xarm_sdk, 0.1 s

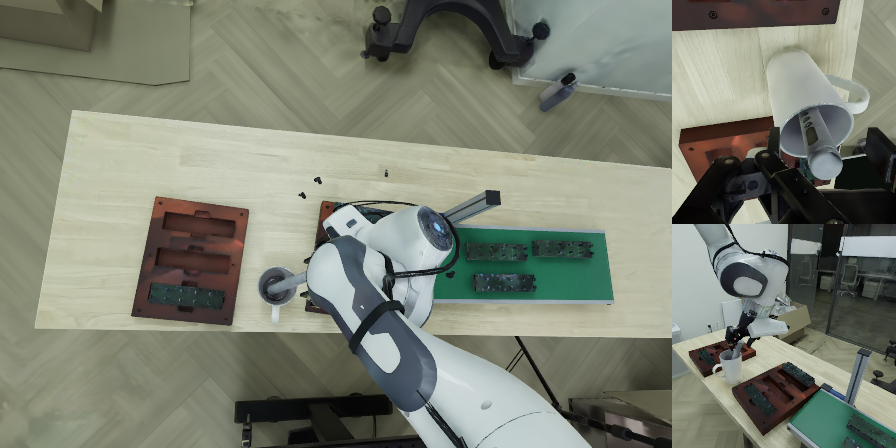R 510 111 183, -13 41 -90, -97 13 20, 66. Camera 454 204 1004, 20 -18 -96, -3 -98 18
arm.set_servo_cartesian([510.4, 110.6, 183.4, 167.5, 22.4, -102.4])
arm.set_gripper_position(638)

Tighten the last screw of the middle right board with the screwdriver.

arm.set_servo_cartesian([513.2, 112.2, 181.6, 168.5, 21.7, -102.0])
arm.set_gripper_position(248)
